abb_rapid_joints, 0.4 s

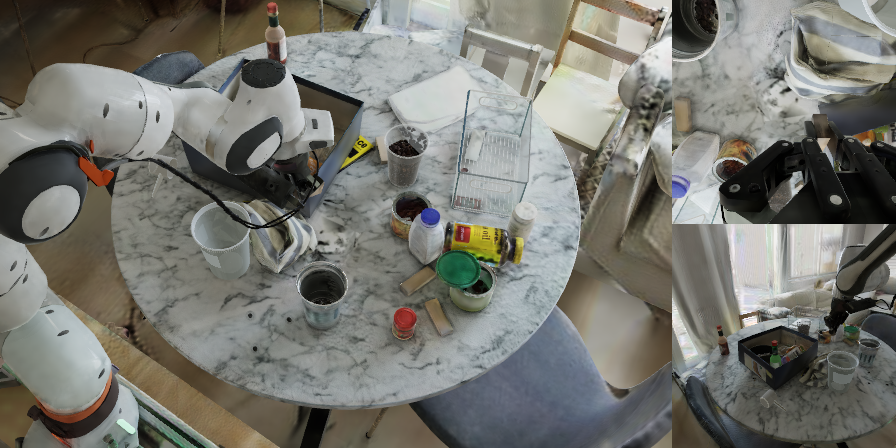R joints -9 -2 0 -139 -2 147 -1, 520 -79 182, 15 -4 -99, 12 99 -2, 14. Camera -144 -608 1266, 48 32 -82, 56 -83 0
MoveAbsJ [-8.7,-1.9,0.1,-138.6,-1.8,146.5,-1.4], vmax, fine, tool0;
g_MoveTo 14.0;

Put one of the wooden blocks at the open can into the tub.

MoveAbsJ [-3.8,-14.7,3.4,-139.4,0.3,114.9,-1.2], vmax, fine, tool0;
g_MoveTo 0.0;
